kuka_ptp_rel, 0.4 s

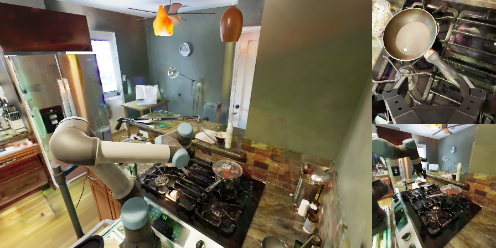R joints -210 -113 131 -118 -62 -46, 422 49 463, 37 34 -86, 37 -91 -20, 74. Camera -321 -493 1070, 75 53 -39, 57 -82 0

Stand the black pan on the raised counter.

PTP_REL {A1 -0.35, A2 10.79, A3 -0.59, A4 -1.96, A5 11.50, A6 -30.43}
GRIP(71.4)
